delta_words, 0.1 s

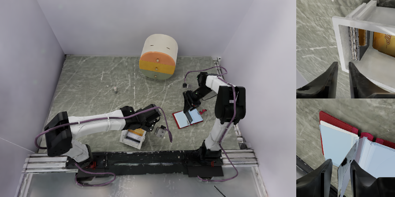R 264 888 454, -53 84 -14, 77 54 34, 26. L 10 809 367, 32 86 40, -39 50 -77, 13. Camera 938, 4 86 51, 100 -4 0

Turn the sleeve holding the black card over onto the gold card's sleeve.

R left 16 up 12 near 24 tipnear 3 cw 2 tipright 3 open 1 L left 36 tipnear 1 ccw 8 close 1
